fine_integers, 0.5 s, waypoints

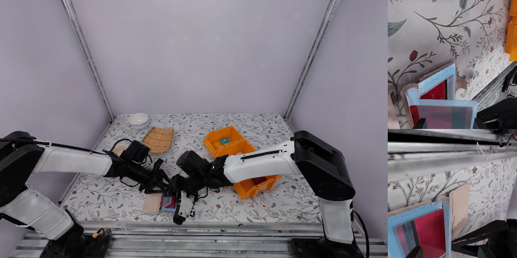R 150 103 73, -1 69 -73, 0 73 69, 52. L 195 131 62, -1 -72 -69, 2 -69 72, 43. Camera -169 8 666, 77 2 -64, 2 -100 -1
14999,10319,7253,3,-29105,-11563,5162,19477,13075,6151,23377,181,-238,4273

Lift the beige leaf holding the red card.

15120,10857,7341,-60,-29065,-11890,5230,19447,13022,6078,23369,110,-166,3934
